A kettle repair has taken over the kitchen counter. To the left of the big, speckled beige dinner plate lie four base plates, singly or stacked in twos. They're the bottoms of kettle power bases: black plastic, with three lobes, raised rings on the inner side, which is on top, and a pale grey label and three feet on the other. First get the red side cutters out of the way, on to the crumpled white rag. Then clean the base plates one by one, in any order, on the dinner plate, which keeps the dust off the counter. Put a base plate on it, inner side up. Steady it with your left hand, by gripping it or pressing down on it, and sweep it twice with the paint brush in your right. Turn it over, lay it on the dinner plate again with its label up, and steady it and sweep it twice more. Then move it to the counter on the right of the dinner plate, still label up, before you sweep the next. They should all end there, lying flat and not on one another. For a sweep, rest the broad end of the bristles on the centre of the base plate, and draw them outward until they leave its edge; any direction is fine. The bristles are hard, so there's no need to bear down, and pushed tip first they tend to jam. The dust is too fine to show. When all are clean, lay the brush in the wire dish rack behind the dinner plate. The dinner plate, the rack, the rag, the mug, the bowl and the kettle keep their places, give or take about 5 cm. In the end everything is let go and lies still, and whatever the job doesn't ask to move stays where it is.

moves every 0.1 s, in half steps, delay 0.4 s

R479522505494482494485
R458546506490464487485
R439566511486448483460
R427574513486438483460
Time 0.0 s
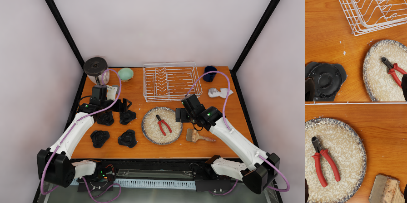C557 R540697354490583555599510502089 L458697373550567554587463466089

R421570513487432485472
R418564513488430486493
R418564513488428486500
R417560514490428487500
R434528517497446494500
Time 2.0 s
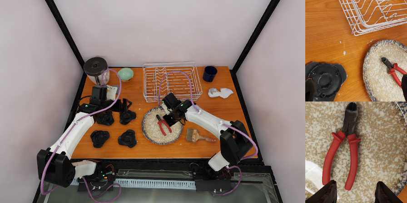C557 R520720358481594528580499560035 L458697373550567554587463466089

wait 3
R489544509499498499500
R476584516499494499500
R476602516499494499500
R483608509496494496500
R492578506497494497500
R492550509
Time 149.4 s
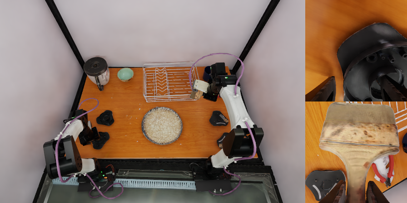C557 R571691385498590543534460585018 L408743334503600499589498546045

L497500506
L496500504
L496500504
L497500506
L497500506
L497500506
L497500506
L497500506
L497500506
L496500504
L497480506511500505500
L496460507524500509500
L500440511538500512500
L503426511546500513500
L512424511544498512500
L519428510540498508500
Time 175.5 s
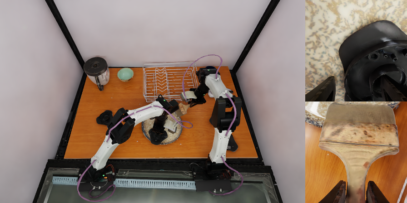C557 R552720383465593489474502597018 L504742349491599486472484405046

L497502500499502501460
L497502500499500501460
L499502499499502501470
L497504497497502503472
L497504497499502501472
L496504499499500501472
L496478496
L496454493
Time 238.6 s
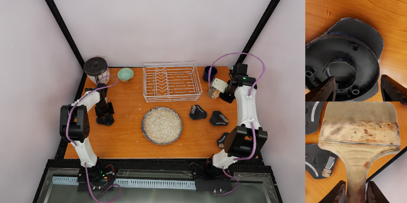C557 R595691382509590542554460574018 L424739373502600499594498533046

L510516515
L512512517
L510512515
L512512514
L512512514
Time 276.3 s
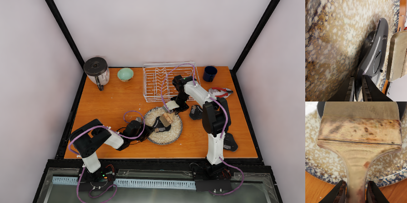C557 R527727371477596483447502585018 L498740352572552547543414529007

R513512501 L503496500
R516510501 L501496501
R531506511503508494490 L501496501
R547500520503514494490 L501496501
R561504526501518496490 L501496501
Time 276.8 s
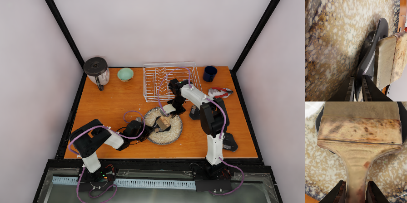C557 R524729370475595482446501584018 L498740352572552547543414529007

R573506531501522493490 L501496501
R574504530501522493490 L503496500
R577504527501520490490
R583504527503522489490
R583504527503522489490 L499504499
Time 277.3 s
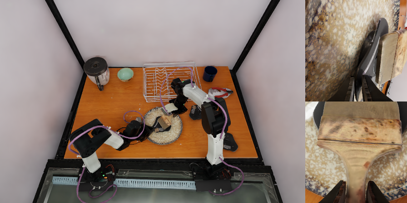C557 R528729372472595484451501587018 L499740353572551547542414529007

R571482521500520494490
R563462519499518496490 L499504499
R557442519499518499490 L499504499
R556428520500518500490
R540442511499512499490
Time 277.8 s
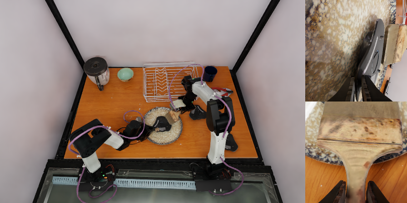C557 R542730378474596488463501593018 L499739353572550547541414528006

R523462497496508499490
R508478489494502500490
R503482489
R503482494
R501482496
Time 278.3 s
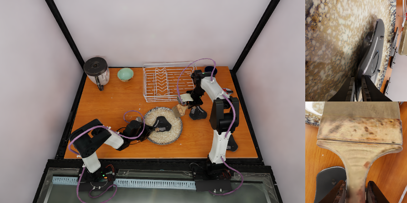C557 R551723383474596493473500596018 L499739353572550547541414528006

R501484499
R499488499
R499492499
R499496499
hold
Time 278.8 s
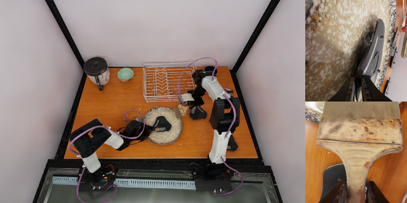C557 R551722382475596491473502596018 L499739353572550547541414528006

R499496501
R497496503
R497496503
R497496503
R499498501
hold
L499502499499500501514
L500502500499500501509
L503494503501500499505
L503494503
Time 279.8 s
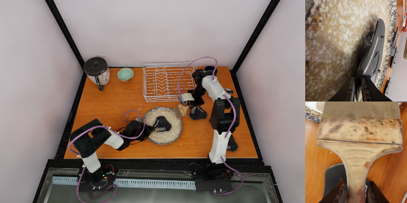C557 R551721381474596490473503596018 L499739353572550547542414528006

L503492503
L503494503
L503494503
L509494505
L513494510
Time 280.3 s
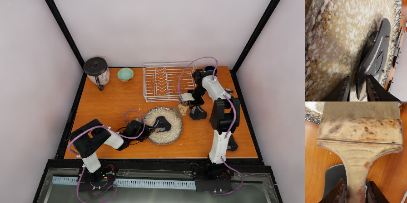C557 R551721381474596490473503596018 L498740352571552546543415530015

L516496512
L517492514504498496495
L514486514504498496495
L513486512506498494495
L512484514504498493495
L512482514506498494495
L512484514506498494495
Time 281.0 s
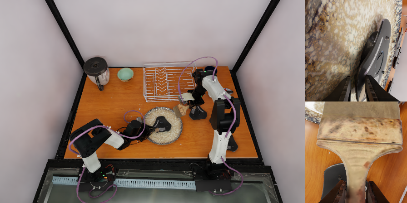C557 R551721382474596491473502596018 L498741352571553546544415530011

L512486511506498494495
L507488510504498496495
L507490510504498496508
L506492508
L506494506
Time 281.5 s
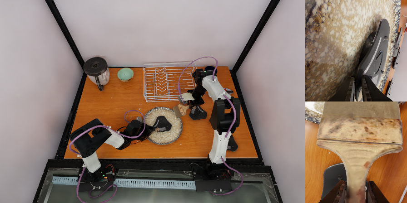C557 R551721382474596491473502596018 L499740353571552546543415530006

L506494506
L504496504
L503496503
L501496501
L501496501
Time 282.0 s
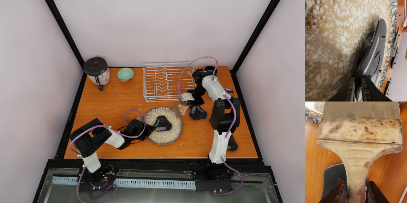C557 R551721382474596491473502596018 L500740354572551547542414529006

L500496503
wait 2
R510454490 L500498500500500500490
R519410480500504500490
R517384497503518503490 L504464504507500493495
R513370518507534507490 L507434507512500487500
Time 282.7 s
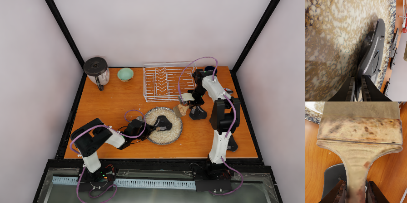C557 R551721381474596491473502596018 L500739354572551547542414529006

R502400535504546510490 L510394510521500478500
R494438541497554511490 L510364510526500473496
R490470545495558511490 L524360498525502471500
R488492555493560513490 L538366484522506474500
R490508565495562514490 L577408463510512487500
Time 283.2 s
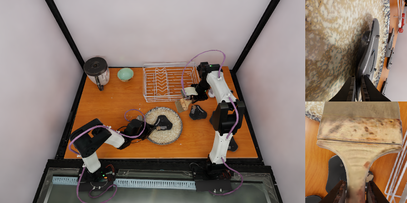C557 R553704385471596500482495598018 L501733355574545550538411525004

R490510577499564516490 L605442448500516497498
R490508585503564514490 L621472441492518506498
R489506592507566515490 L622496440488516513498
R488504596509566514490 L616518445485514519498
R488506596510564515490 L615524444485512522498
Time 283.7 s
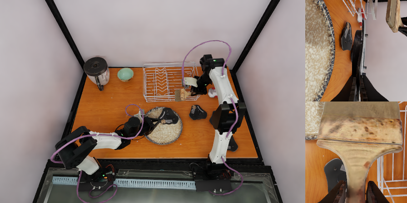C557 R552699391467594509513496599018 L513709352583526550524403510002

R488506599510564515490 L617532454485512522498
R489506601512564514490 L618540461486512520499
R488504602512564514490 L593560487488506519499
R486502604513564512490 L568578504490502519499
R486500606514564511490 L540574513492498517499
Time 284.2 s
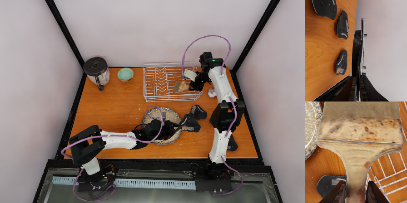C557 R551699402466591523547496588018 L540706339588531537529405511002

R489498606516564510490 L530556512495498511499
R492498606516566510490 L520530508496498507499
R492498606519566510490 L514514508
R492498606519566510490 L509506505
R492500606519566510490 L503506506
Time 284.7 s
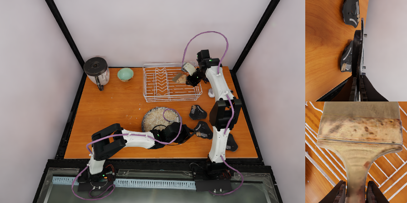C557 R549700413470588535574499567018 L555718337585542531539409516002

R494498608519568510490 L500506503
R495500606519568510490 L499506501
R500498583517552505490 L499506501
R503496561517536503490 L499506501
R506494542514524500490 L500506503
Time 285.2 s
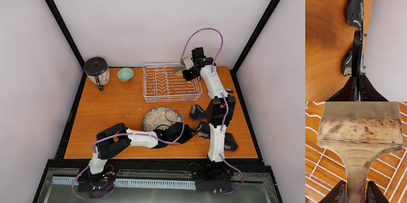C557 R547701425479586547592501539018 L557719338585542532538409516002

R505490538514518500490 L500504500
R504490537514514497490
R502490535514510497490
R501492534514508497490
R498496528510504498490
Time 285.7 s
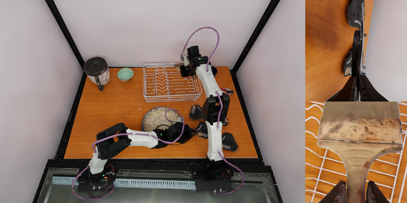C557 R547703431486585551598503522018 L557719338585543532539410516002

R497498517506502500490
R499500510
R500498500
hold
hold
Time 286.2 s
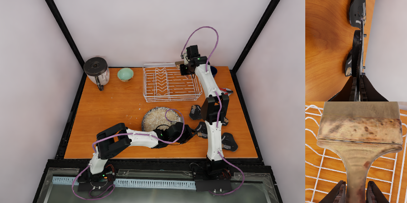C557 R547702435489582557599501517018 L557720338585543532540410517002

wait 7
L499530501499502507508
L497560500497502511500
L496576499496502516500
L496578496495502517500
L493562496493502521500
L491550495491502527500
L486558492488502536514
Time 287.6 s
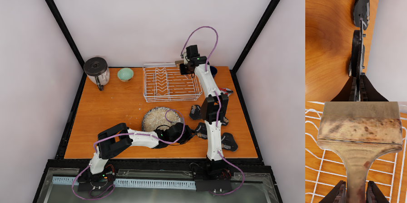C557 R547702436490582557599501517018 L557726338583547531543412518002

L477574489485502544509
L470580488485502544509
L470572488487502540500
L472558489488502533505
L477548489489502528500
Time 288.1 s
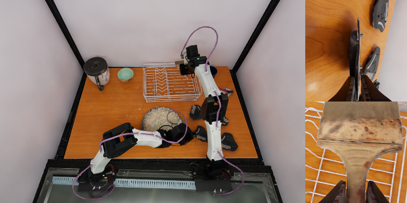C557 R547702435490582556599501517018 L558732338577557529553418521014

L481536490492502523500
L483528492495502517500
L476512488496502513500
L470496488496502510500
L466480487497502509500
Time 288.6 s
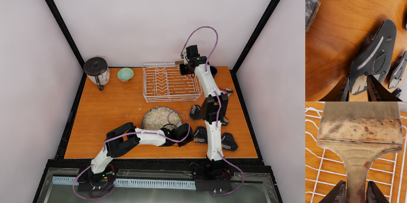C557 R547702435490582556599501517018 L555740337567570525565429526017

L460466484497502506500
L464464485
L470470488
L477484489
L476498488497502506500
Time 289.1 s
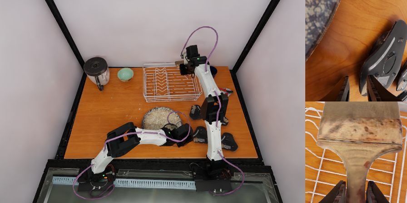C557 R547702435490582556599501517018 L553741336564573524568432527017

L476502488497502506500
L477500489497502506500
L480498492
L490492493
L496490496
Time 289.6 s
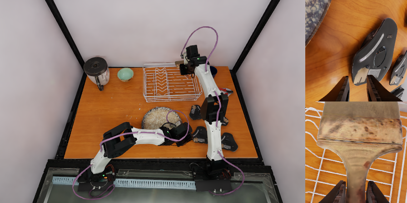C557 R547702435490582556599501517018 L551737336564573524567431527017

L500496497
hold
L500506500
L500506500
L500506500
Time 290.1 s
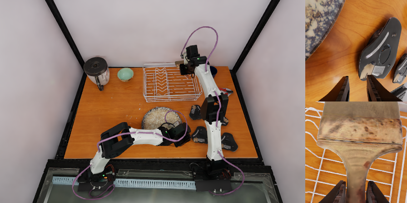C557 R547702435490582556599501517018 L549736335563574524568432527017

L500504500
L500504500
L500504500
L500504500
L500504500
R500530500 L497474500
R500560500 L497444500
R500582500 L497422500
R499582504 L494390500
R499568513507502501490 L496368499504500493500
R497550514510502501490 L491376497504500493500
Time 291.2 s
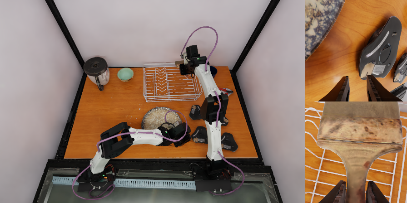C557 R547705435490582556599501517018 L548737334562575523570434527017

R499546513510502501490 L467400488503500494509
R497548511510500501490 L446426481501500496509
R497550509509500503490 L432448476501498499506
R500546506507500501490 L419464472499498501507
R500540506507502501490 L420470470499498501507
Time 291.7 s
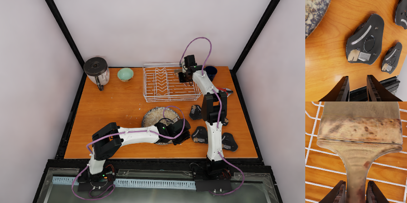C557 R547721434490584553599501517018 L545720333563574523570433527020

R500534506 L424474472
R500540503 L422472472500500500507
R501544501 L422472472500498500507
R501548499 L423476473
R501542496 L422476472500498503507
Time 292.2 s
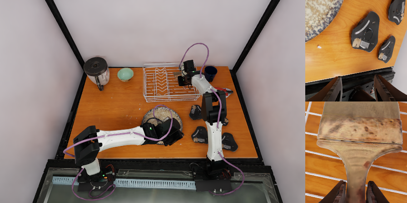C557 R547729435490582556599501517018 L530712328563574523569433527032

R501538496 L420478470500500503507
R501534496 L422484472
R501534493 L447492480
R503536491 L472500489
R503536491494500500519 L491512497497500506500
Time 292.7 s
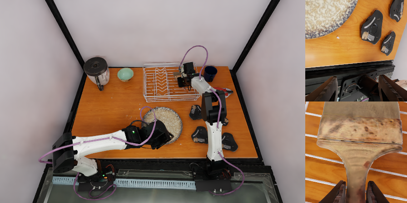C557 R547731436489581558599501517018 L515705323565573524568431526045

R503532491493500499519 L496518499497500506500
R501524496496500499517 L499514499
R500524494 L499514499
R501524493493500499500 L500510500
R503524491493500499500 L500510500
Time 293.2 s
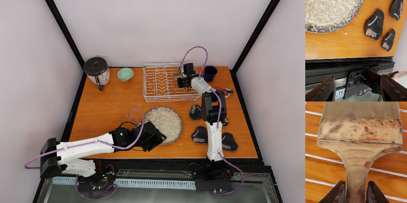C557 R547732436489581558599501517035 L509703320565572524567431526045

R501522493493500499500 L500508500
R501486493 L500508500
R501450493 L500506500
R501416496
R499384504
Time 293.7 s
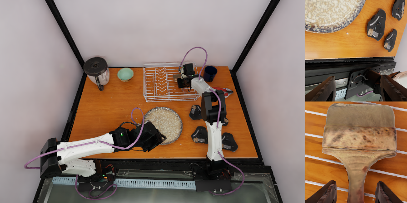C557 R547734436489581558599501517036 L508703320564573524568432526045

R500378506
R501374499
R503376491
R503380489
R502384472
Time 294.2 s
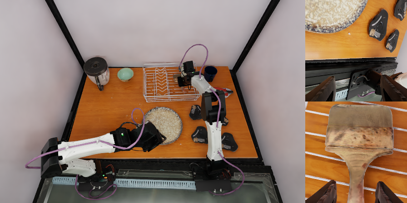C557 R547726436490582556599501517036 L508704320564574523569432526045

R503400453
R505416441
R502410438
R502408441507500501500
R499420443509500503500
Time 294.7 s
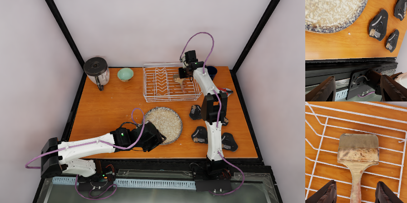C557 R547711436490582556599501517036 L508704320564574523569432526045

R496436452507500501500
R494448463507500501500
R492452470509500503500
R492452473510500501500
R494444477511502503500
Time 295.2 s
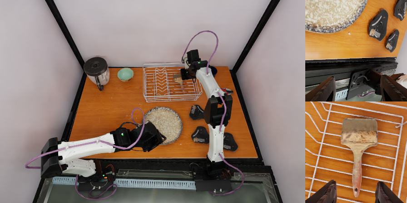C557 R549704426490584553599501517036 L508704320564574523569432526045

R493436479514502503500
R494436483514502503500
R494442486514502503500
R496446493514502503500
R494450494511502503500
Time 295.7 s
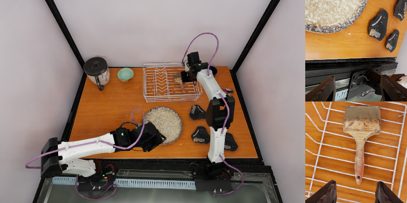C557 R549705422490585551598501518036 L508704320564574523569432526045

R496452496511502503500
R496450496511502503500
R496452496511502503500
R497464497508502500500
R500482500
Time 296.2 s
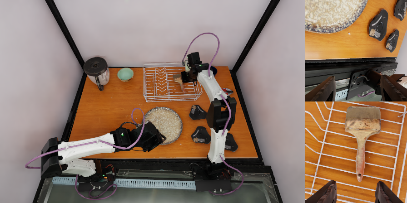C557 R548704421490585552598501518036 L508704320564574523569432526045

hold
R504510504
R503510506
R501510504
R501508504
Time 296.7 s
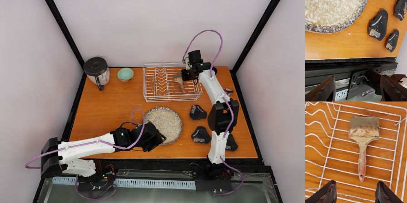C557 R547696420489581557598501517036 L508704320564574523569432526045

R501508504
R500508503
R500508503
R500508503
R500508503
R501506501
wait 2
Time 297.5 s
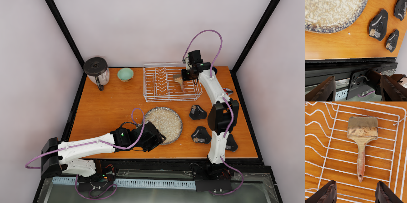C557 R548697420490582557599501517036 L508704320564574523569432526045

hold
hold
hold
hold
hold
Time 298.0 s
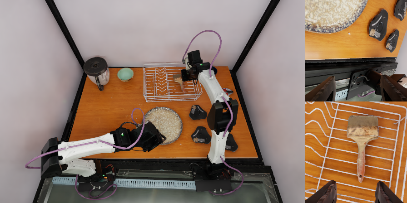C557 R548698420490582556599501517036 L508704320564574523569432526045

hold
hold
hold
hold
hold
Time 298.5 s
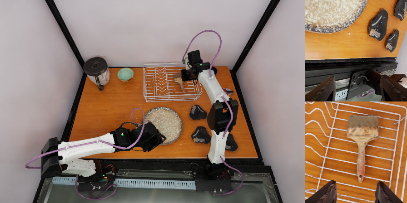C557 R548698420490582556599501517036 L508704320564574523569432526045

hold
hold
hold
hold
hold
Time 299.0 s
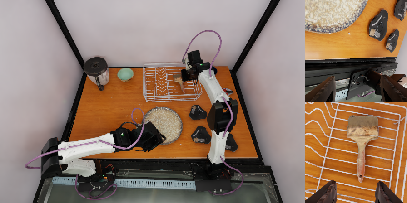C557 R548698420490582556599501517036 L508704320564574523569432526045

done
